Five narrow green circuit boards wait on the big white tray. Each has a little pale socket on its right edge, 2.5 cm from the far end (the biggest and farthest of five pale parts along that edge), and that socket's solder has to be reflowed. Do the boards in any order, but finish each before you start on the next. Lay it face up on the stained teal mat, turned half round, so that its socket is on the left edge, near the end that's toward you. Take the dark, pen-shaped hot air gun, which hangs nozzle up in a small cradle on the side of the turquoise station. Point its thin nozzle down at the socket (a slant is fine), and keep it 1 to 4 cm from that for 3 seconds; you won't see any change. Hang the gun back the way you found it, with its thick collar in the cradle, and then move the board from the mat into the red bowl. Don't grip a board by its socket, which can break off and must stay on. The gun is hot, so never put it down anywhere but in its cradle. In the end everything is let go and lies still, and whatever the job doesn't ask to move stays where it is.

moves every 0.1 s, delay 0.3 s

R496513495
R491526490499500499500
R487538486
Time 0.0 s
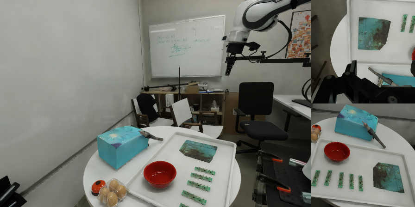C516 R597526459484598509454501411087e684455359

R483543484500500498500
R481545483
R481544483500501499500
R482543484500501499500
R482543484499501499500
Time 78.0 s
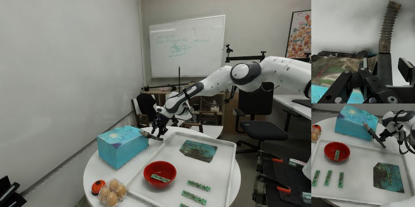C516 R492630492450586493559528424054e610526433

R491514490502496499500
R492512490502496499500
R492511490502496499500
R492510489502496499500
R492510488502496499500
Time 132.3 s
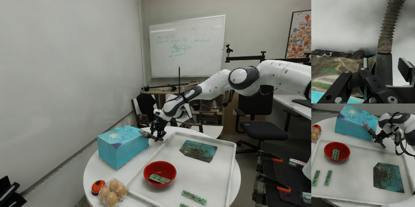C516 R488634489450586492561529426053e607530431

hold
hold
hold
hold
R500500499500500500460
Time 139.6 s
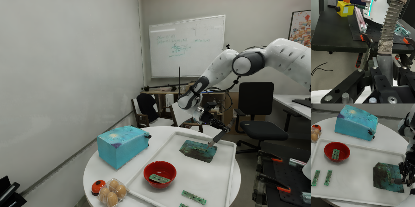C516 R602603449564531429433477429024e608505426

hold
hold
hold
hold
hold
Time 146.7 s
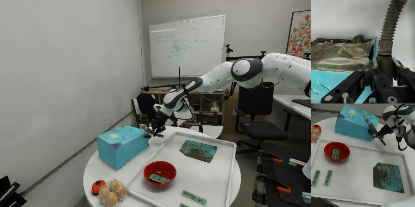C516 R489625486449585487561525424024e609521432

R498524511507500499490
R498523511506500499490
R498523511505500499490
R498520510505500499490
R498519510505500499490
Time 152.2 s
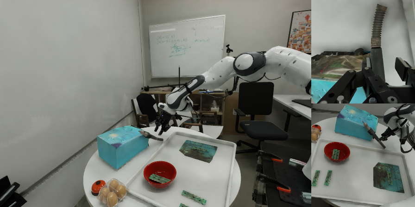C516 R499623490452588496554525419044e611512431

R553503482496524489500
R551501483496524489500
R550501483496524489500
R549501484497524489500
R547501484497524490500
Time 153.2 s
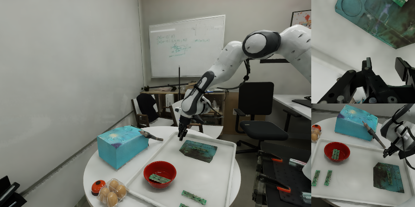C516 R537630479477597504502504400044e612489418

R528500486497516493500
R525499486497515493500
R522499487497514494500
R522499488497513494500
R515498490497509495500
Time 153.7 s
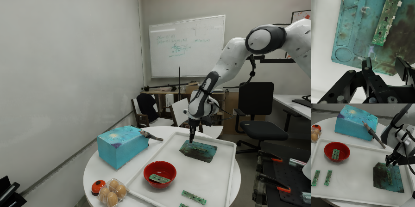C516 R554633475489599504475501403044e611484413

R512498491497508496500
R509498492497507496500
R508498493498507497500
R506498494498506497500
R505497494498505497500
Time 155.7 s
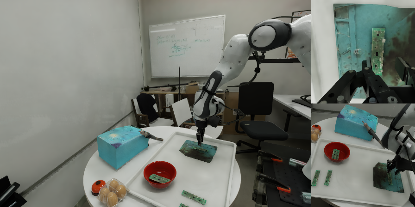C516 R567633468500600499451499413044e610481407

R500503501
R500503501
R500503501
R500503501
R500503501
R500503501
R500502501
R500502501
hold
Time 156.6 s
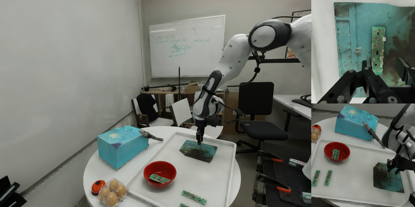C516 R567633469500600499451499413044e610481407

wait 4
R501508500
R501516500
R501517500
R499519501
R498517501
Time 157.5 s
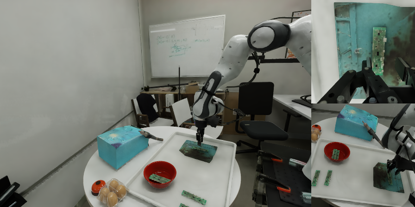C516 R567634469501600499451499413044e609482408

R497515501
R496513501
R496512501
R496511501
R496510501
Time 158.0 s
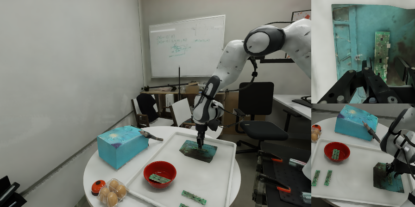C516 R568640469502600499451500413044e607486410

R496509501
R496508501
R496505500
R497503500
R497502500
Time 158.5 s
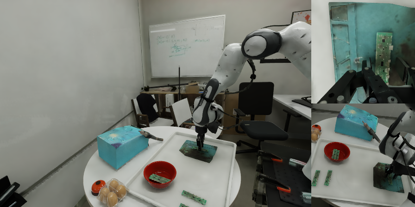C516 R568644469502600499451500413044e606488411

R497501500
R497501500
R497501500
hold
hold
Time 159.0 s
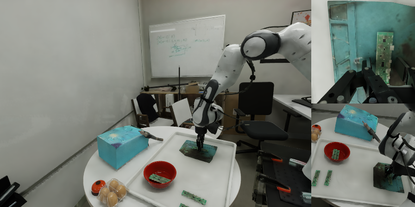C516 R568645469502600499451500413044e606489412

hold
hold
hold
R500499500500500500460
R500499500500500500460
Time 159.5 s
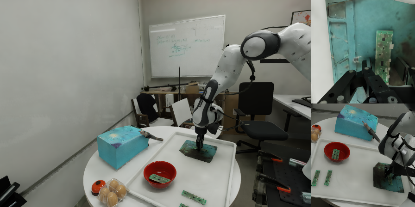C516 R567645469500600499451500413044e606489412

R500499500500500500460
R500499500500500500469
R500498500500500500475
R500496500500500500475
R496485496500500500475
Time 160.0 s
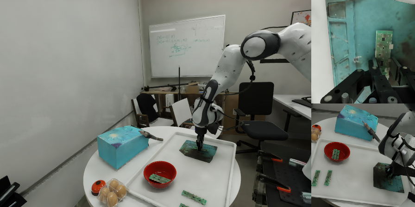C516 R567645469500600499451500413025e606489412

R492473492
R488461487
R487451482
R487450475
R487452470
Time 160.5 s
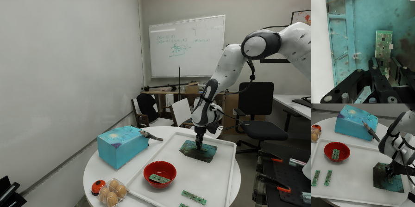C516 R565643469499600500451500413025e606488411

R485462465499501497490
R483471462499501496490
R481482461500501496490
R480488462500501496490
R479492463500501496490
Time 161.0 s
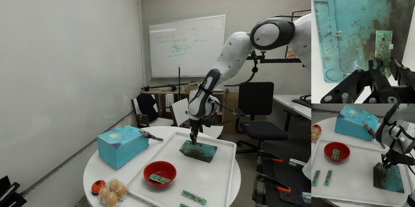C516 R554629463497600500452498412025e608480403

R478493465500502496490
R476493467500502496490
R473494469500501496490
R472495470500501496490
R471497471501501496490
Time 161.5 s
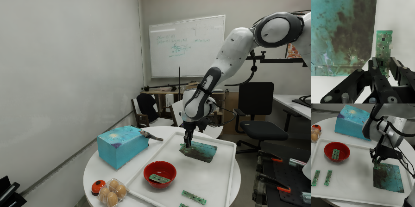C516 R541627447497600499452498412025e605479395

R470499471501501496490
R470501471501501496490
R469502471501502496490
R468503472501502496490
R468503472501501496490
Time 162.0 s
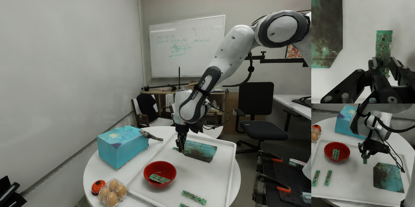C516 R529625436497600499452497412025e602480390

R468503472501501496490
R467502472502501496490
R467502472502501496490
R467502472502501496490
R467503472502502496490
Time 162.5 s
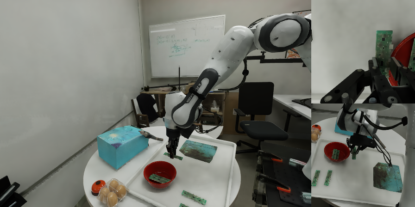C516 R516625424497600498452497412025e597483384

R469509475502502496490
R472514478502501496490
R482514487502501496490
R491520495502501496490
R497522501502501496490
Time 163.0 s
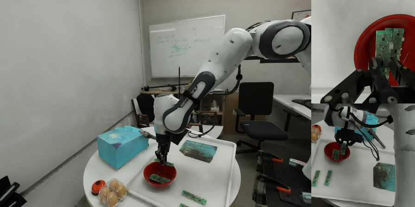C516 R503625412497600498452497412025e592488380

R500522503502501497490
R501520503502502497490
R500517503502502498490
R499514503502502499490
R499512503
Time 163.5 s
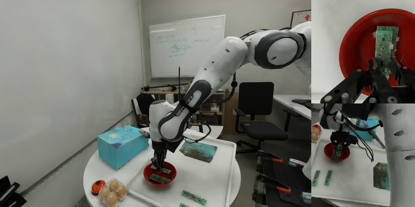C516 R500632409499600498452497412025e588495379

R499509503
R501508502
R502508502
R503507501
R502506501
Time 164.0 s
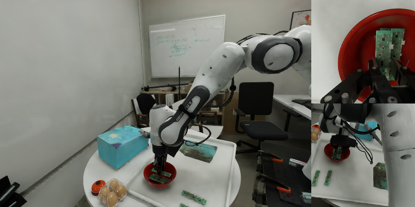C516 R500637409499600498452498412025e587498379

R502504501
R502502501
hold
hold
hold
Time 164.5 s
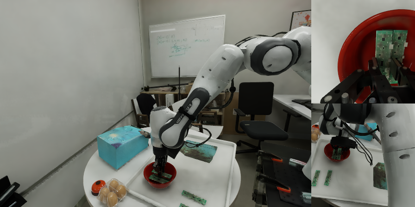C516 R501639409499600498452498412025e586499379

R501500501501501499514
R501500501501500499513
R501500501501500499513
R501500501501500499506
R501499500
R501498500
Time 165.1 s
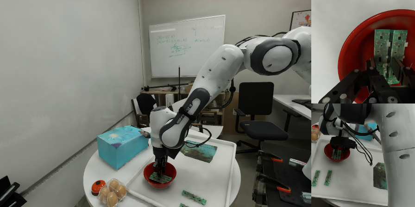C516 R501639409500600499451499413035e586499379

R501485500
R501472500
R507461494
R515454488499501499500
R530462479499502498500
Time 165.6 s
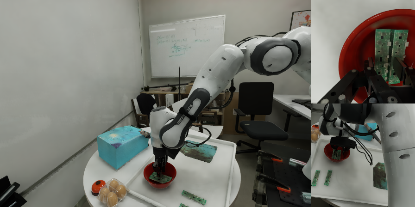C516 R500639410500600500451500413038e587498379

R542473471500503498500
R551484466500503498500
R553490465501504499500
R553493466501504499500
R552493467501504500500
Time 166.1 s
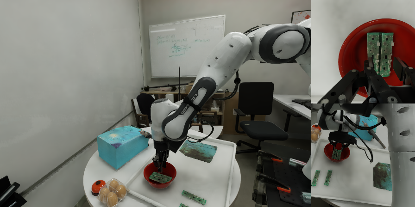C516 R503629404499600499449499414038e591490377

R550495468501503500500
R548496470500503500500
R538495479
R533497482
R529498483
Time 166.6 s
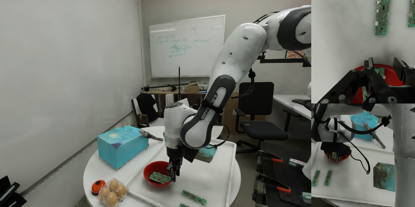C516 R520631390501600500446500416038e596482371

R527499483
R524498484
R521497485
R519496488
R517495489
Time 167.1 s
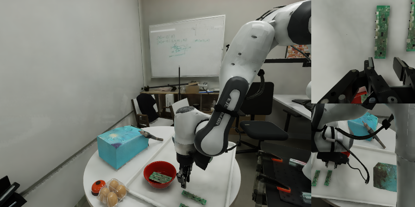C516 R527633385501600500446501416038e598479369

R515495490
R514495491
R514495491
R514495491
R513494493
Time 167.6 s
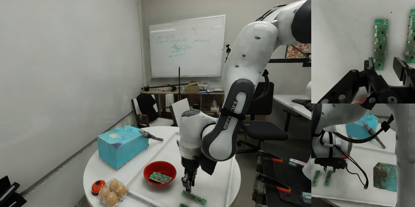C516 R531635381501600500446501416038e599479367

R510493495
R509491496
R507491497
R507491497
R507491497
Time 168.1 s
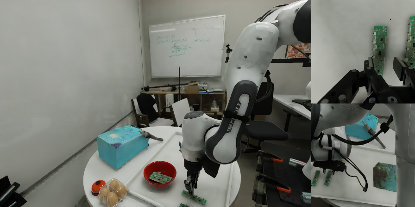C516 R533636380501600500446501416038e599479367

R507492498
R505494499
R503496501
R501499503
R500501503
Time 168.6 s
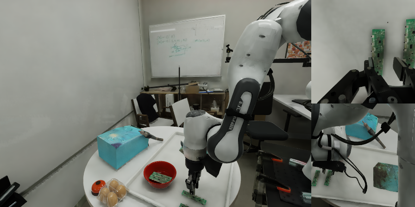C516 R535635378500600499444500417038e600478366

R499502503
R499502501
R498502500
R498502500
R498502500
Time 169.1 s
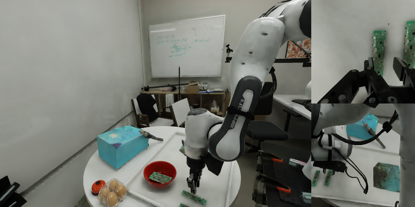C516 R536634379500600499444499417038e601477366

R498502501
R498502501
R498502501
R499511501
R499518501
R499520501
R498522500
R496521499
R495519497
R494517497
R495515497
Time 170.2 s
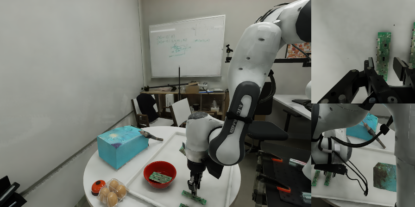C516 R537638380501600500445501417038e599479366

R495514498
R495513498
R495511498
R495510497
R496508497
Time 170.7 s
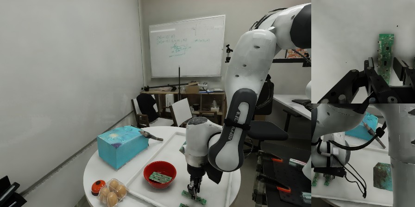C516 R537643380501600501445501417038e596483366

R496506497
R496505497
R496504497
R496504497
R497504498
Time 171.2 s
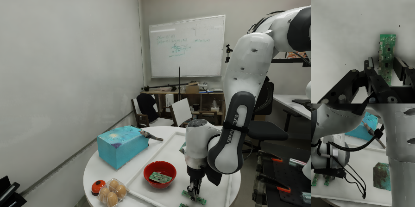C516 R536644380501600501445501417038e595484366

R498503499
R499502499
hold
hold
hold
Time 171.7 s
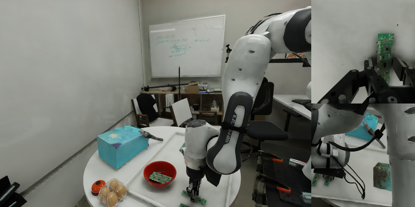C516 R536645379500600499444500417038e594485367

hold
hold
R500499501501500500462
R500499501501500500462
R500499500501500500465
R501499500501500500475
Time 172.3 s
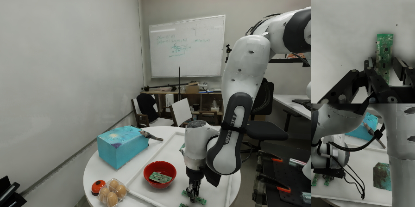C516 R535646379500600499444499417037e594485367

R501497501501500500475
R501496501501500500475
R501486502
R501477502
R501467501
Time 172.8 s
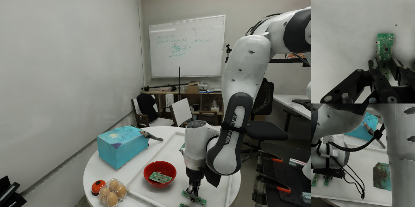C516 R535646379500600499445500417025e594485367

R504461500
R509467499499525498490
R512476499499549498490
R513485498498566498490
R512491496498574498490
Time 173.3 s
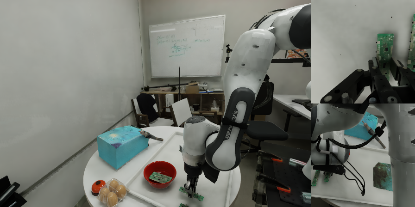C516 R532640380498600501443499418025e596482365

R511494496498577498490
R510495497498579498490
R513497512499564497490
R517499527499548497490
R521501539499537497490
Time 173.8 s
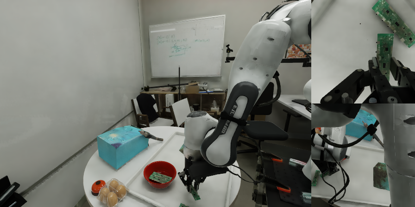C516 R533635380498600500401498488025e599480359

R523501545499532497490
R523501545498530498490
R523500543498529498490
R522500541497528498490
R522501540497528498490
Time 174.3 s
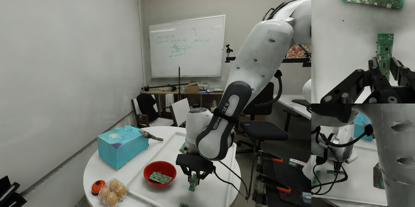C516 R538635393498600502412498548025e599480358

R521501540497528498490
R521501540498528498490
R521501540498528499490
R520502539497528499490
R519502539497528499490
